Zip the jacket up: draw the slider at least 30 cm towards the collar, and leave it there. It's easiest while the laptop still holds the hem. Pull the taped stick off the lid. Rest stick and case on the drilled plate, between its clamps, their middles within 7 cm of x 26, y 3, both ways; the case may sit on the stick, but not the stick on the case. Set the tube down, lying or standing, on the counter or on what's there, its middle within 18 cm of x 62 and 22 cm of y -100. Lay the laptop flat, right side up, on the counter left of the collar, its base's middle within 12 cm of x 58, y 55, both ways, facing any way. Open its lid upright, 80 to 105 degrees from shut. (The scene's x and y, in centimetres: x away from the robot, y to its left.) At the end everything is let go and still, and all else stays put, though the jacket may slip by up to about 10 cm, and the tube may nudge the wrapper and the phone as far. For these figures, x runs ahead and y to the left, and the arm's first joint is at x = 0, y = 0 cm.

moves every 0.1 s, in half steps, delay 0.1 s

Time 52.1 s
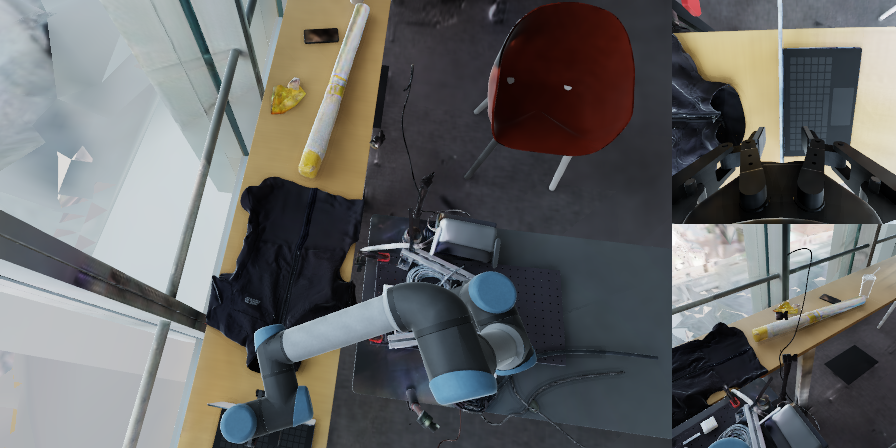C570 R453827226501600499483499402057

R498392502500500502528
R498400500500500500516
R498428500
R498448502
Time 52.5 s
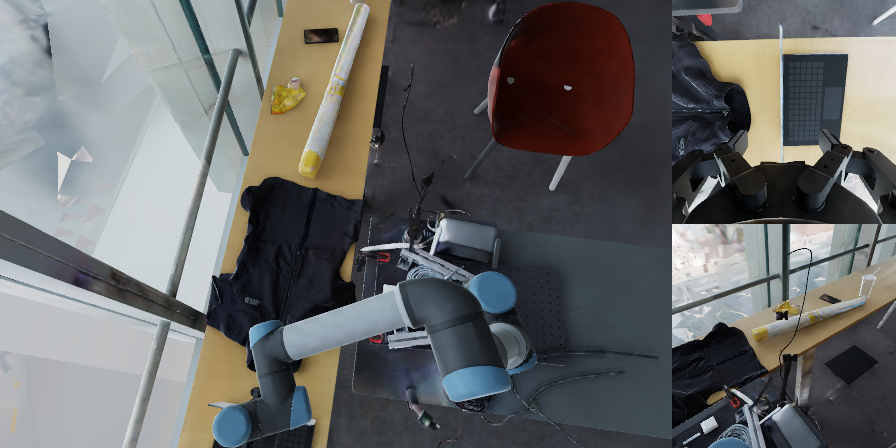C570 R453810226501600499483499402085

R498476502
R498484502
R498492502
R498494502
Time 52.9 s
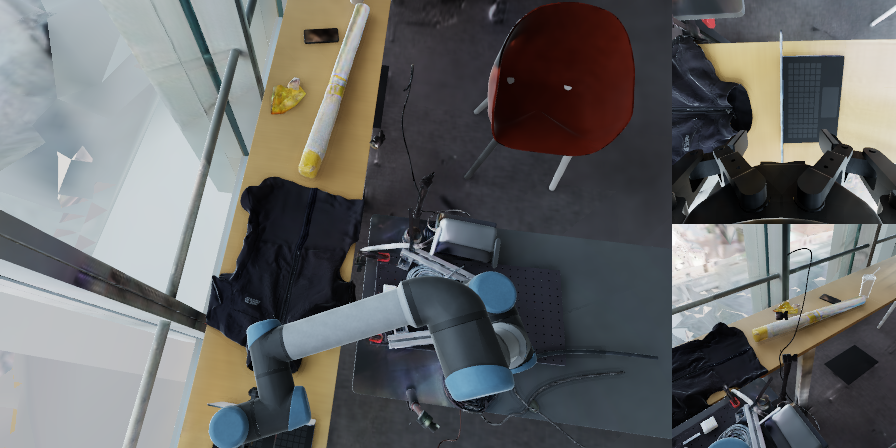C570 R452807226501600498483499401085

R498494502
R498494502
R498494502
hold
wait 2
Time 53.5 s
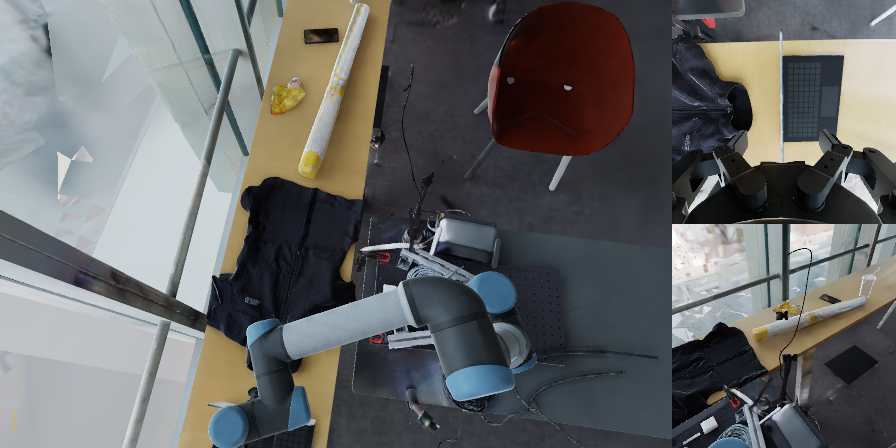C570 R452807226501600499483499402085

hold
hold
hold
hold
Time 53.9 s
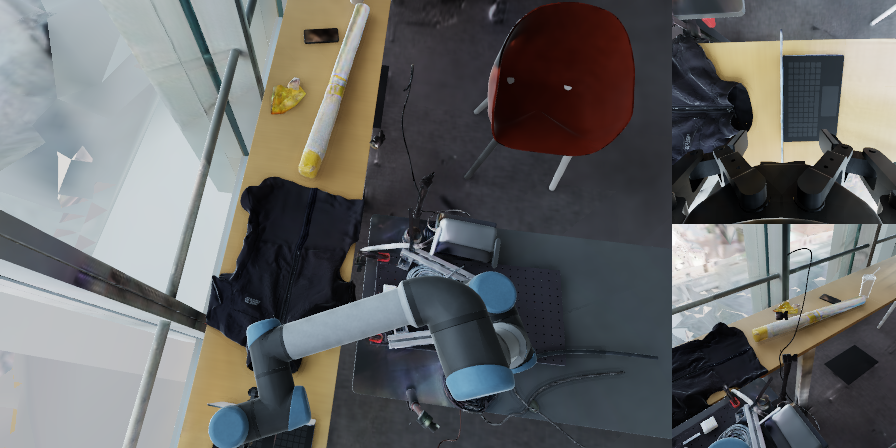C570 R452807226500600499483499402085

hold
hold
hold
hold
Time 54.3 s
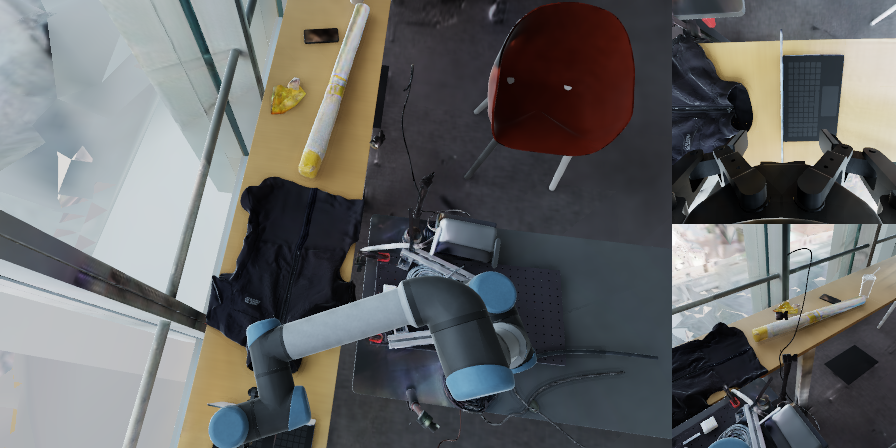C570 R452807226500600499483499402085

hold
hold
hold
hold
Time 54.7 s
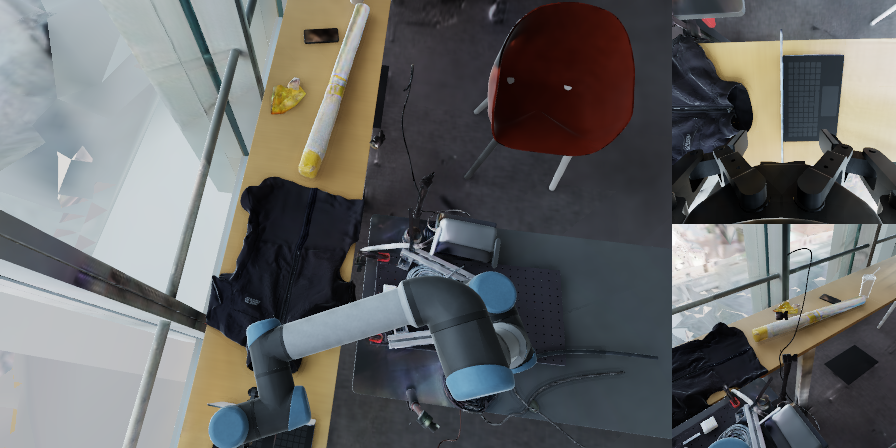C570 R452807226500600499483499402085

done
